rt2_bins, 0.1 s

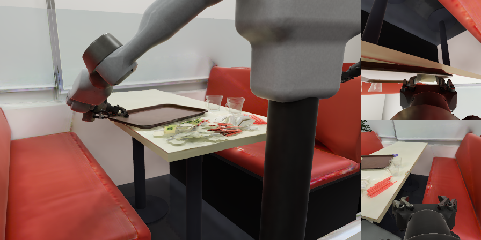R 300 -453 137, 76 30 -57, 38 -93 2, 89. L 631 370 19, 68 -60 -42, 67 75 0, 61. Camera -617 567 288, 91 -35 -23, -36 -93 -1

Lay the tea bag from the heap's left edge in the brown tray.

0 128 128 128 128 128 128 0 128 128 128 128 128 128 96
